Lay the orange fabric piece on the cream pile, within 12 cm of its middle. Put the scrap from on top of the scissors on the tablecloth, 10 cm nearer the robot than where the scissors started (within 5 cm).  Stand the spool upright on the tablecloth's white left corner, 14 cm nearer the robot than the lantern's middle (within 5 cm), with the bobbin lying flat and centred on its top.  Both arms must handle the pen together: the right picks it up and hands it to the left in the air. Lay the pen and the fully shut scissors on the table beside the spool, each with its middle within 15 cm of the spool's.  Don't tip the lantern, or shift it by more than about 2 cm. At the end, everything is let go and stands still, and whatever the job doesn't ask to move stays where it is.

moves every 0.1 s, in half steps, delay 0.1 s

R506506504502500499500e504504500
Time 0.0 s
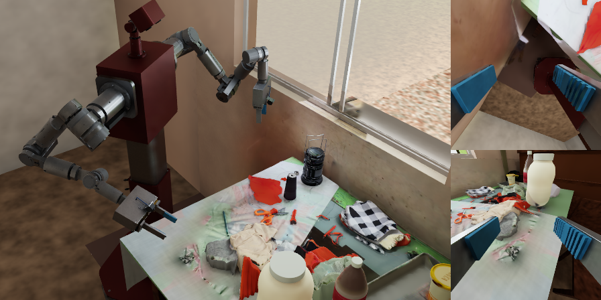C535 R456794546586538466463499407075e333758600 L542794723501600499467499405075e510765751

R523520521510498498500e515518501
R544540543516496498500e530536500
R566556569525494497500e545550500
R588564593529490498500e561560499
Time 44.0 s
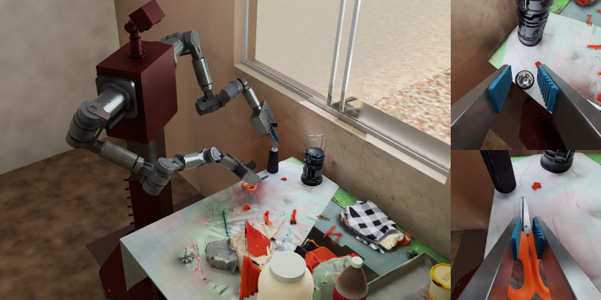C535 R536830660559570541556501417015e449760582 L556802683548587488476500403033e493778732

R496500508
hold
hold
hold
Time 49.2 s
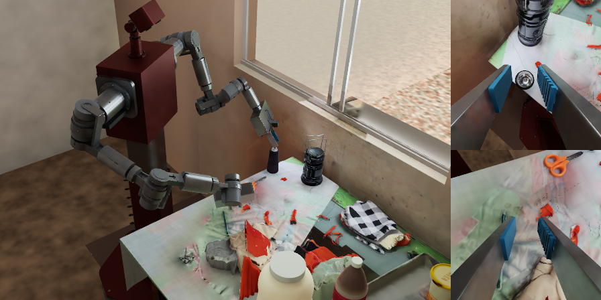C535 R509827607503586551598488515030e449746546 L556802683548587488476500403033e493778732

R464516415477498513500e494492483
R473512438483500511500e496494489
R484506463492500507500e498496494
R495502487e499500496
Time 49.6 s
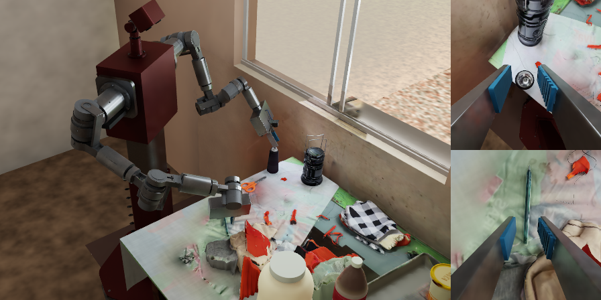C535 R502830590494592538599499517030e448744543 L556802683548587488476500403033e493778732

hold
hold
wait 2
R499510498
R500520496
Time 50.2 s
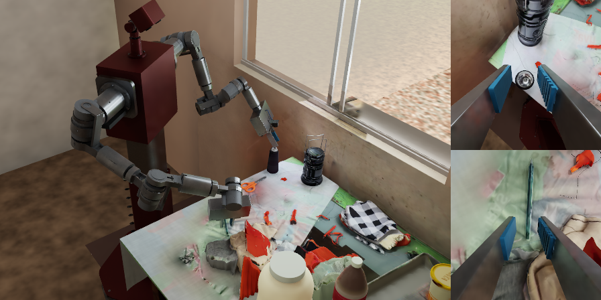C535 R502830589494593537599500517030e448744543 L556802683548587488476500403033e493778732

R501518497
R499518498
R502518499
R500514500e494524513
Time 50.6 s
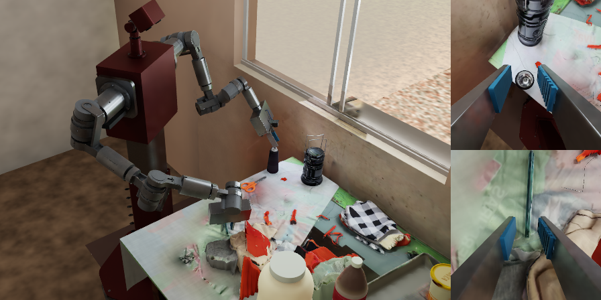C535 R502834588494593537599500517030e448746545 L556802683548587488476500403033e493778732

R500514500e493524511
R501514502
R499510503
R498504501500500500495
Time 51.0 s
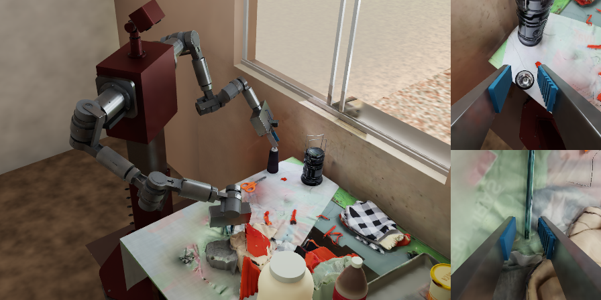C535 R502837587494593537599500517030e447749547 L556802683548587488476500403033e493778732

R500500500500500500495
R500500500500500500490
R500500500500500500490
R502500499500500500490
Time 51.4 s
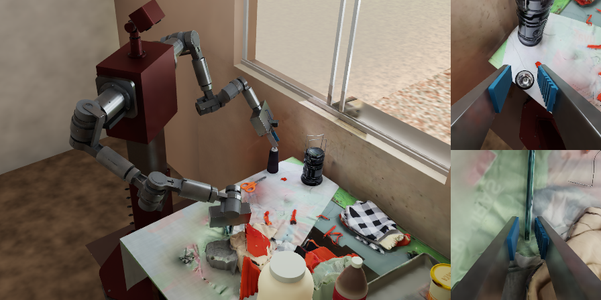C535 R502837588494593537599500517020e447749548 L556802683548587488476500403033e493778732

R500500500500500500491
R500500500500500500493
R500500500500500500495
R501500502500500500495
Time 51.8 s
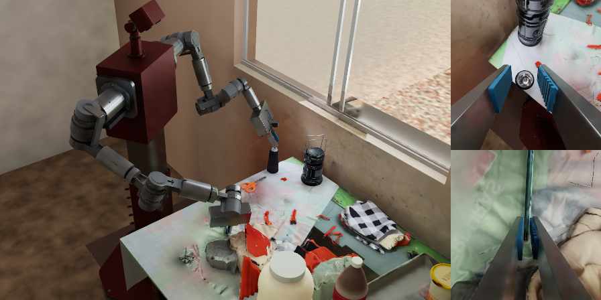C535 R502837588494593537599500517008e447749548 L556802683548587488476500403033e493778732

R500500500500500500495
R500500500500500500495
R500488500500500500505
R500476500
R500482500
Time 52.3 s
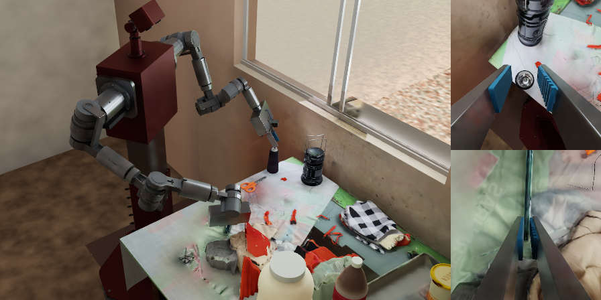C535 R502835589493592538598500517008e447749547 L556802683548587488476500403033e493778732

R500482500e494504496
R500476500e493504494
R499486498
R500496500
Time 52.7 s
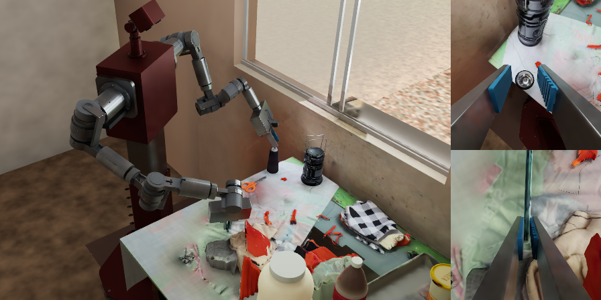C535 R502832588493592537599500517008e447748546 L556802683548587488476500403033e493778732

hold
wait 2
R501496504e499500498
R504490516500506500500e502502506
R510482533499510503500e505506513
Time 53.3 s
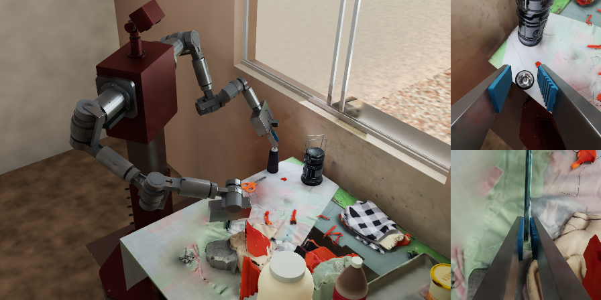C535 R503831589494593537599500516008e447749546 L556802683548587488476500403033e493778732

R513474546500514504500e510508526
R517466558501520504500e510512533
R520462559501524504500e511512536
R518462560500526506500e513512542
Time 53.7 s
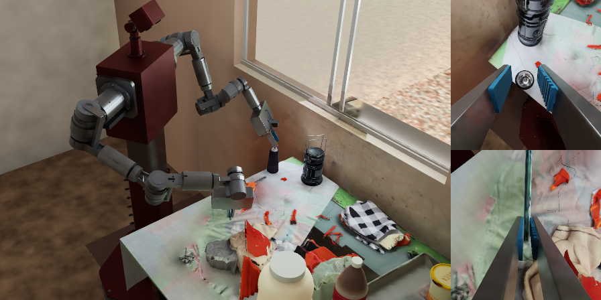C535 R506824599496592538600503502008e449750551 L556802683548587488476500403033e493778732

R518460560501530508500e513514546
R515464558502534510500e509514548
R513468553504536511500e507514547
R509470548504534511500e505514543
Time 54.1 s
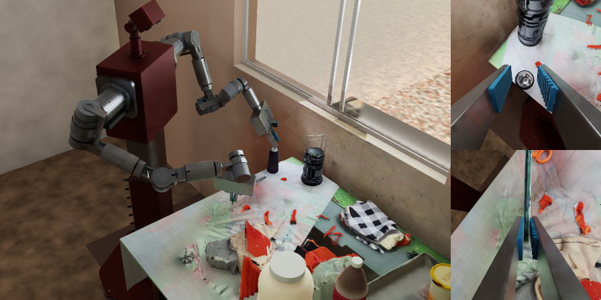C535 R510816611499592540597511477008e451753560 L556802683548587488476500403033e493778732

R506478538502532512500e504512539
R504484533502526510500e502510533
R503488525503520507500e501508525
R500494513502512506500e499506515
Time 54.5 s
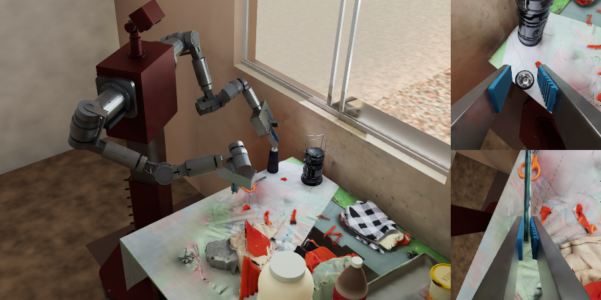C535 R511812619501591542588519456008e452755568 L556802683548587488476500403033e493778732

R500498504e500502504
hold
hold
hold
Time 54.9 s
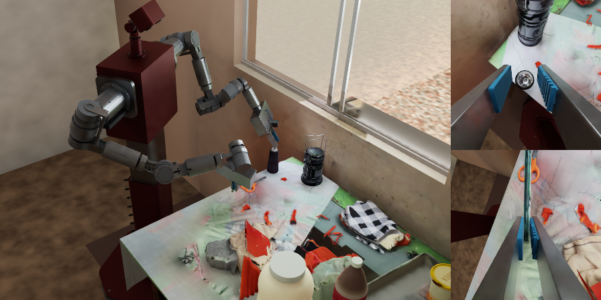C535 R511811620501591542586521453008e452756570 L556802683548587488476500403033e493778733

hold
L492498484505516496500e502500506
L469496450514550486500e503504518
L444500429518572480500e502508527
L445506444514560486500e498506524
L472506476506526493500e500504511
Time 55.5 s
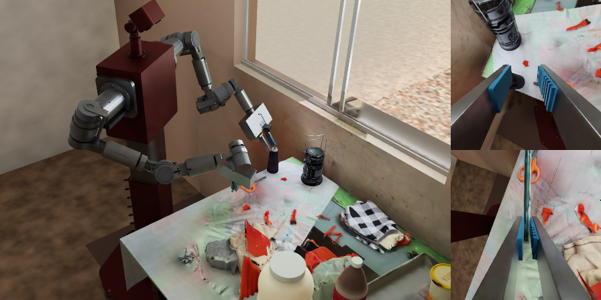C535 R511811620501591542586521453008e452756570 L548801673550583477443512418033e493778735

L494502496
hold
hold
hold
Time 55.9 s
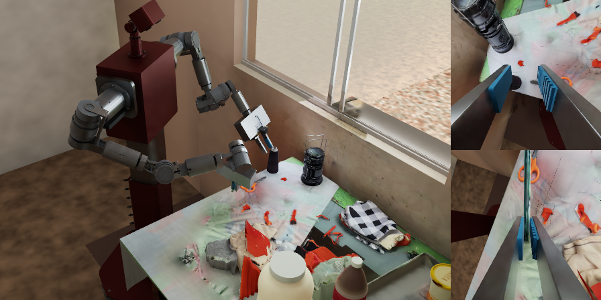C535 R511811620501591542586521453008e452756570 L546802671550583475438515423033e493779736

L499500498e499500498
L495502491502508499500e499500496
L490506485506516500500e495502493
L483508478508522499500e491504488
L479508472509530497500e487504488
L475510467511536496500e486506486
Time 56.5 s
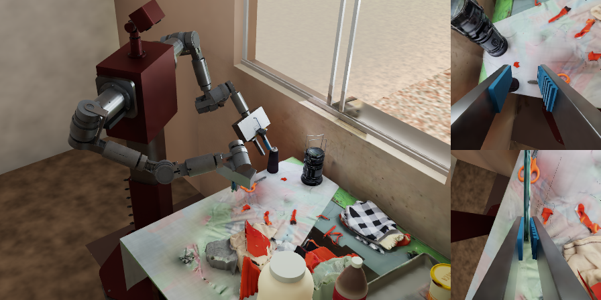C535 R511811620501591542586521453008e452756570 L544802667548583472428519433033e492779735

L471510462511538494500e486506484
L467510457512542493500e483506483
L466510455512546491500e482504481
L463510452512548491500e480506482
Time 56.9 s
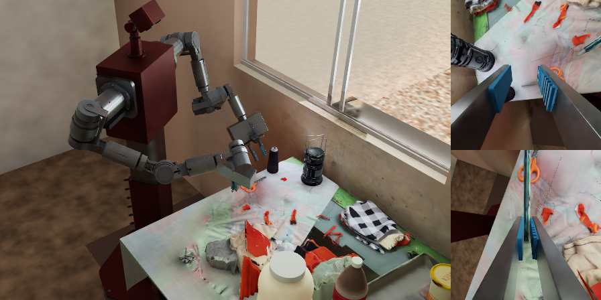C535 R511811620501591542586521453008e452756570 L537805659542584466413528460033e489780731

L461510453511548489500e482504479
L461506453510548488500e480504480
L462504454508546488500e482502479
L462502456507546489500e482502481
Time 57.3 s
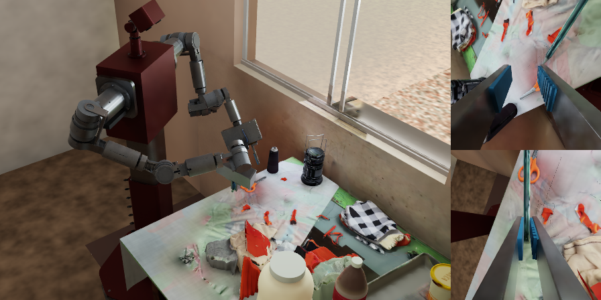C535 R511811620501591542586521453008e452756570 L529806649536584459408538497033e484781727

L464502460507544489500e482502481
L466500461506538487500e483500483
L470500466504534488500e486500484
L474500471503530490500e487500488
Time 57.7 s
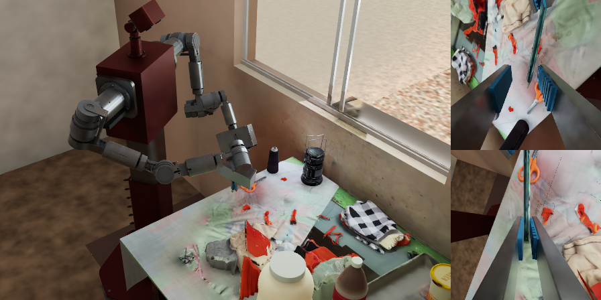C535 R511811620501591542586521453008e452756570 L522807640529583452416546528033e481782723

L478500476504524492500e489500489
L483498483502518495500e492500490
L490498491501510497500e495500498
L497500497e498500501
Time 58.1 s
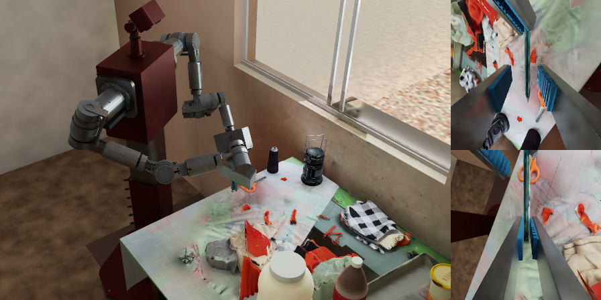C535 R511811620501591542586521453008e452756570 L517806635525582449424549543033e479782721

hold
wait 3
L501506497500500500495
L502510495500500500495
L500508496500500500491
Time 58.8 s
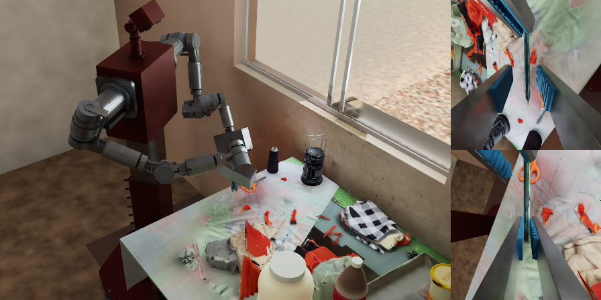C535 R511811620501591542586521453008e452756570 L517807635525582449425550543030e479782721

L500508496499500498491e515498512
L500508496e518498513
L501506497
L501506497
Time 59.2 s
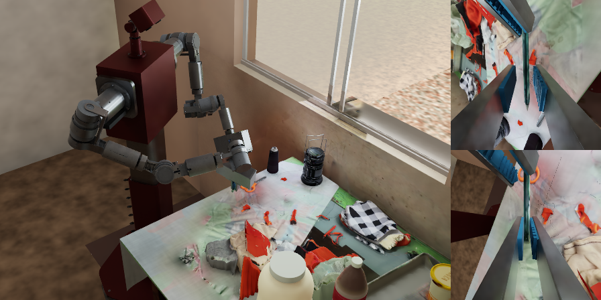C535 R511811620501591542586521453008e452756570 L517809634526582449425550543022e480782723

L501506497
L501506497
L501504497
L499504498
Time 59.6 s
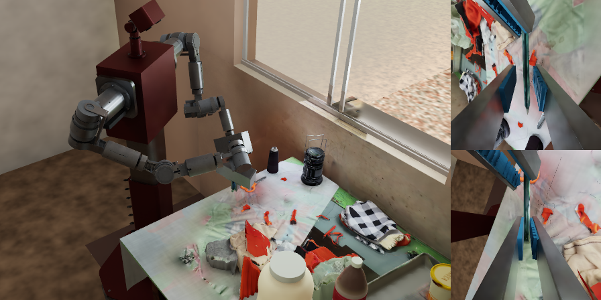C535 R511811620501591542586521453008e452756570 L518810633526582449426550544022e481782723

L499504498
L501504497e510498505
L501504497e512496504
L501504497
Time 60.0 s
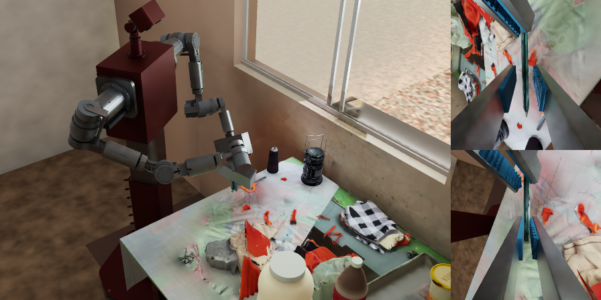C535 R511811620501591542586521453008e452756570 L518811633526582449425550543022e481782723

L501504497
L501504497
L499504498
L499504498
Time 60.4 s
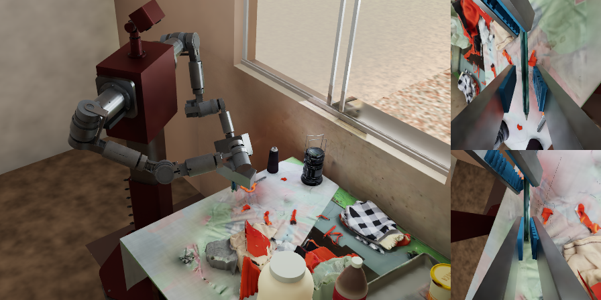C535 R511811620501591542586521453008e452756570 L518812632526582449425550544022e482781723

L501504497
L502502499501500502495
L501500502501500502495
L500500500500500500491
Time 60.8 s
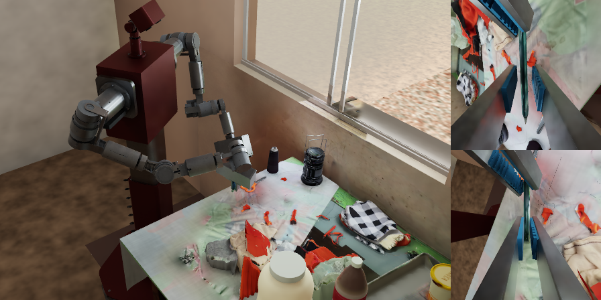C535 R511811620501591542586521453008e452756570 L518812632525582449425550544018e482781723

L500500500500500500492
L500500500500498500495
L500500500500498500495
L500500500500500500495
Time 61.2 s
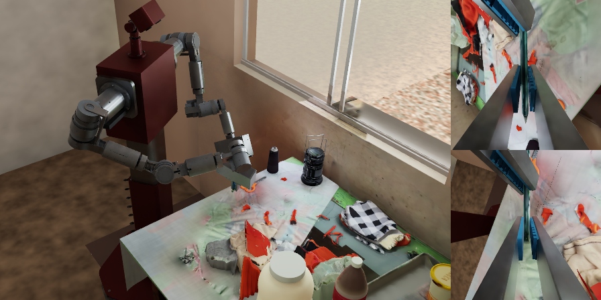C535 R511811620501591542586521453008e452756570 L518812632525582449425550543008e482781723

L500500500500500500495
L500500500500500500495
L500500500500500500495
L500500500500500500506
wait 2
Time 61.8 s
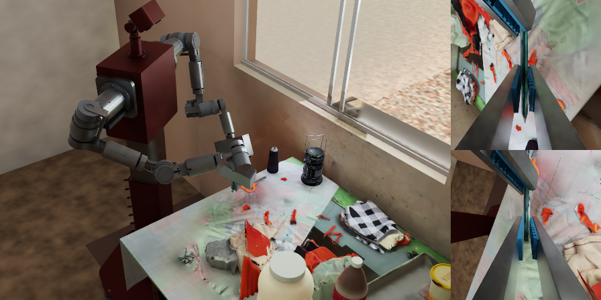C535 R511811620501591542585521452008e452756570 L518812632525582449424550543008e482781723

hold
R499500498500500500516
R500500500500500500516
R500500500500500500506
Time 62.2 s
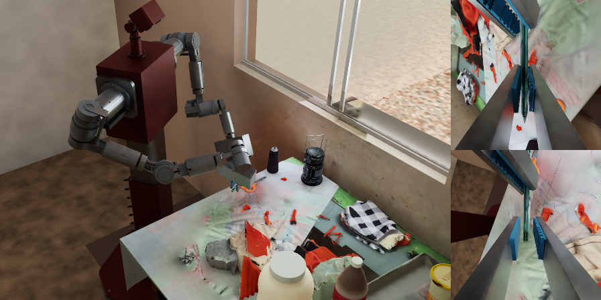C535 R511811620501591542586521453020e452756570 L518812632525582449425550543008e482781723

hold
hold
hold
R500490496500500500517
R500478489500500500517
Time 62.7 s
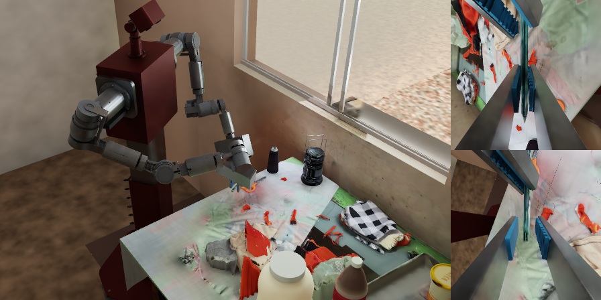C535 R511811620501591542586521453029e452756570 L518812632525582449425550543008e482781723

R500474489500500500505
R501482491
R499482492
R498478490
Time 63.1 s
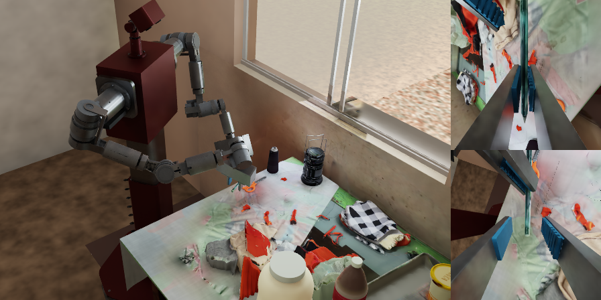C535 R510807618500591542586521453040e453754568 L518812632525582449425550543008e482781723

R500476487
R501482491
R501494497
hold
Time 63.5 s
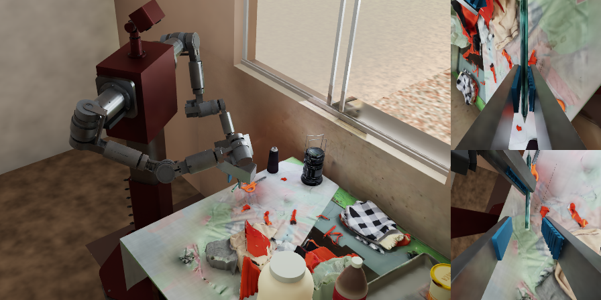C535 R511803616500591542586521453040e453753567 L518812632525582449425550543008e482781723

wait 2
L510508505503498501500e505498502
L544526520507488506500e518492502
L580544538511476513500e532484501
L604554555514466520500e544474498
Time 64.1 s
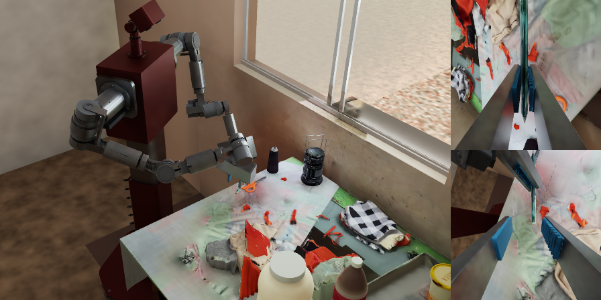C535 R511802616501591542586521453040e453753567 L527818636525586456419543539008e486779723

L613556569512458527500e550468496
L609548575507454531500e552464498
L593540572504452533500e549464499
L570526557499458530500e542466497
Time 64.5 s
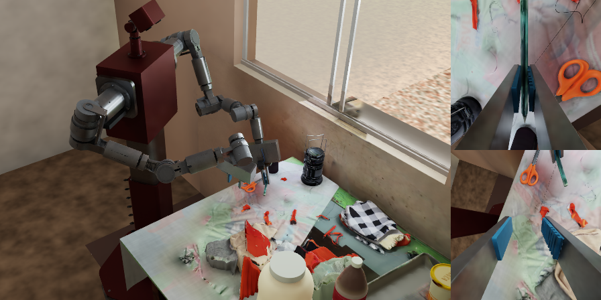C535 R511802616501591542586521453040e453753567 L546828649518593468404523515008e494773722

L550514541496466525500e532472499
L525506521497480514500e519484499
L509502507498492505500e506494500
hold
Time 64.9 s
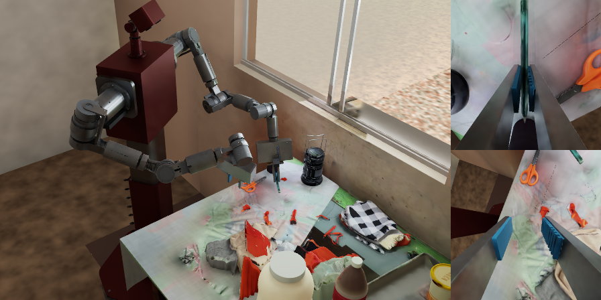C535 R511802616501591542586521453040e453753567 L555831657510595469401509494008e501768722

hold
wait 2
L500510500
L501520502
L503514501
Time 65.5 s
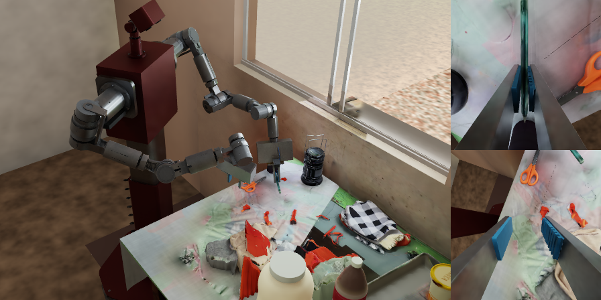C535 R511802616501591542586521453040e453753567 L556832657510595469401509493008e501768722

L501514502
L501518502e510498515
L500512500e514496516
L498510501
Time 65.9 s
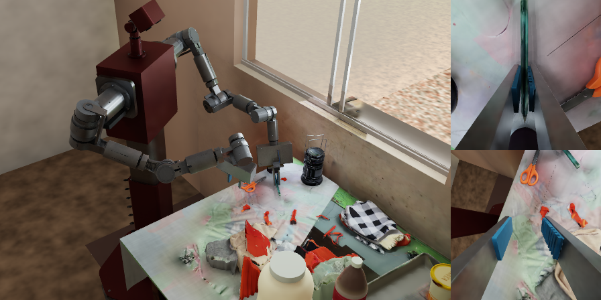C535 R511802616501591542586521453040e453753567 L556837657510595469401508493008e501769724

L501512502
L500508500500502500514
L500502500500500500513
hold
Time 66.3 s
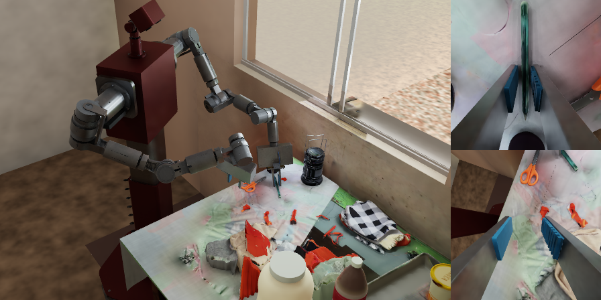C535 R511802616501591542586521453040e453753567 L556837657510594469401509493018e502768724

hold
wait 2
L500488500
L500476500
L500478500
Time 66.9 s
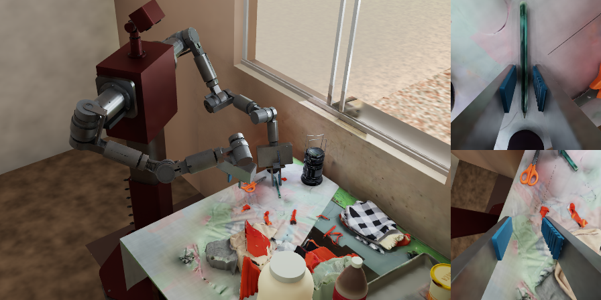C535 R511802616501591542586521453040e453753567 L556836657510595469401508493021e502768725

L500480500500500500520e515492512
L500476500500500500520e518490513
L501478502502502499505
L500490500
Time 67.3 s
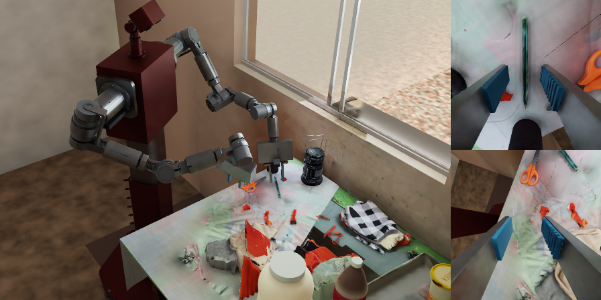C535 R511802616501591542586521453040e453753567 L556831657510595470401508494041e504767726

hold
hold
hold
L499482503499496503500e504498505
L496440506498488507500e516486509
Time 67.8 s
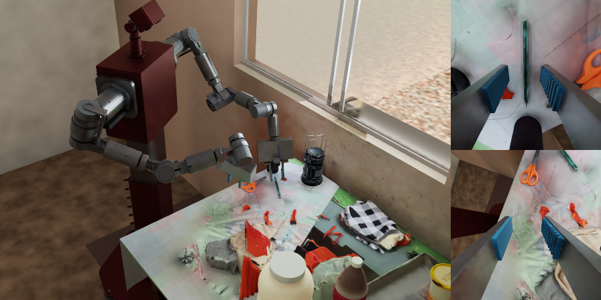C535 R511802616501591542586521453040e453753567 L556830657510595470401508493041e505766726

L488396513499482509500e531472514
L475372524502480510500e539464518
L467372538505482509500e538460516
L469394542507488506500e531464514
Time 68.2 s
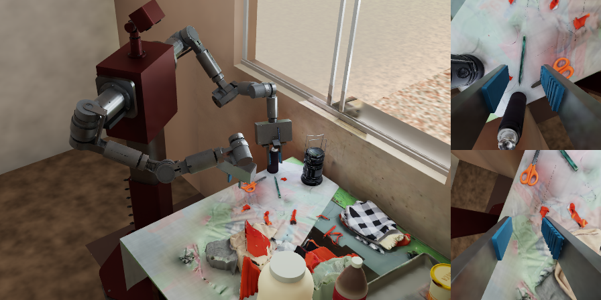C535 R511802616501591542586521453040e453753567 L551807661507596471402501479041e511761729

L480436531505494502500e521476509
L494476513e508490504
L499496503
hold
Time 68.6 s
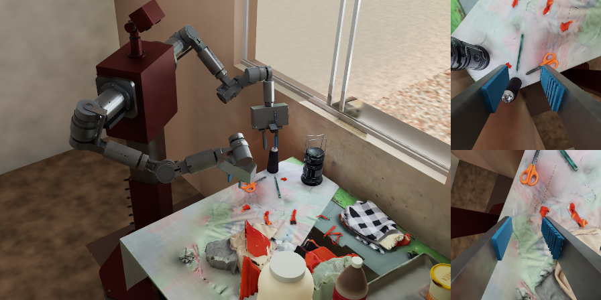C535 R511802616501591542586521453040e453753567 L548796666507596474403500475041e515756731

hold
hold
hold
hold
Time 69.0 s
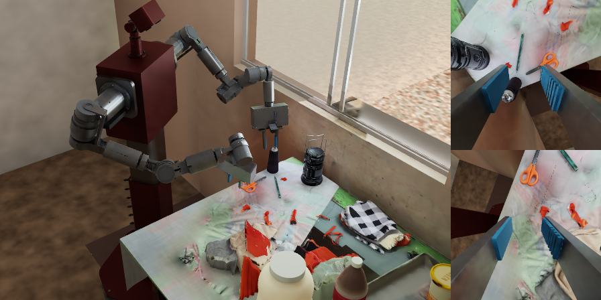C535 R511802616501591542586521453040e453753567 L548796666507596474403500475041e515756731

hold
hold
hold
hold
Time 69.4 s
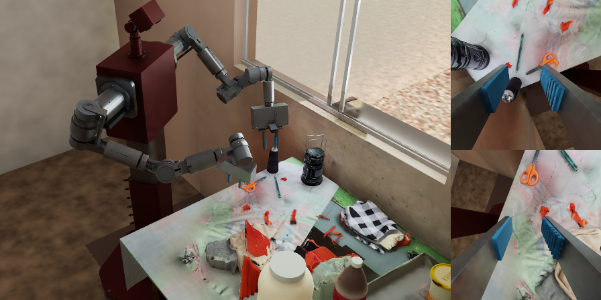C535 R511802616501591542586521453040e453753567 L548796666507596474403500475041e515756731

hold
hold
hold
hold
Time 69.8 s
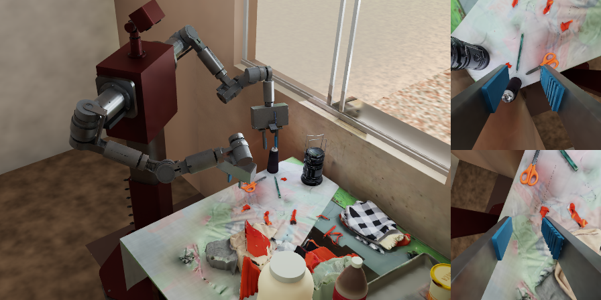C535 R511802616501591542586521453040e453753567 L548796666507596474403500475041e515756731

done
